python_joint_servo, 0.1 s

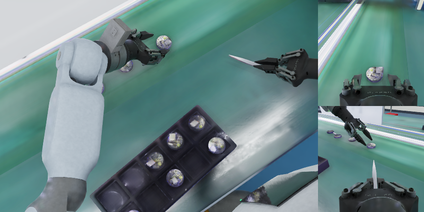R joints -101 56 51 112 21 -10 -39, 361 -282 48, 70 51 -50, 59 -81 0, 9. L joints 16 -73 21 -67 -10 27 52, 559 -111 24, 13 -73 -67, -98 -17 0, 62. Camera 136 163 967, 28 -18 -94, -54 -84 0
right.servo_j([-1.762, 0.972, 0.882, 1.951, 0.371, -0.169, -0.675])
right.gripper.move(0.009)
left.servo_j([0.274, -1.277, 0.372, -1.165, -0.171, 0.473, 0.909])
left.gripper.move(0.062)

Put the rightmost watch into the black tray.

right.gripper.move(0.000)
left.servo_j([0.263, -1.283, 0.398, -1.152, -0.194, 0.465, 0.889])
left.gripper.move(0.061)
